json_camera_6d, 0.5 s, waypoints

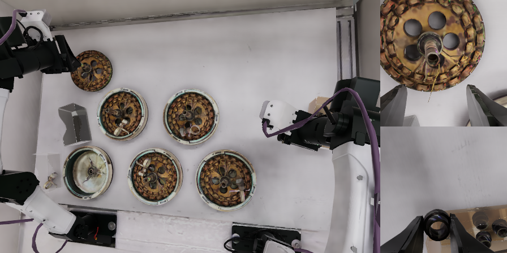R 273 17 539, -20 -2 98, 29 -96 4, 22. L -380 -203 644, 11 -49 87, 99 1 -13, 49. Camera 698, -19 -9 -98
{"right": {"position": [0.273, 0.017, 0.539], "rotation": [-0.936, -0.292, -0.196, 0.290, -0.956, 0.041], "gripper": 0.022}, "left": {"position": [-0.380, -0.203, 0.644], "rotation": [-0.057, -0.873, -0.484, 0.992, 0.005, -0.125], "gripper": 0.049}}

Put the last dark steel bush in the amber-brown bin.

{"right": {"position": [0.355, 0.008, 0.545], "rotation": [-0.907, -0.386, -0.166, 0.388, -0.921, 0.021], "gripper": 0.000}, "left": {"position": [-0.384, -0.212, 0.667], "rotation": [-0.043, -0.881, -0.471, 0.998, -0.021, -0.052], "gripper": 0.049}}
